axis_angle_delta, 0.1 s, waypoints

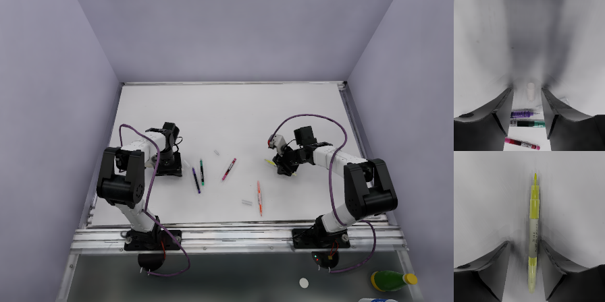R 281 -189 19, 24 51 -83, 87 -49 -5, 38. L 272 237 15, -5 9 -100, 99 15 -3, 37. Camera -167 45 951, 49 -1 -87, -1 -100 0

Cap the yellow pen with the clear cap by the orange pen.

right position: 1.0 -0.2 -0.6; rotation: -0.22 -0.55 -0.81 3.4; gripper: 3.7
left position: 0.5 0.0 -0.6; rotation: -0.21 -0.96 -0.18 1.2; gripper: 3.6
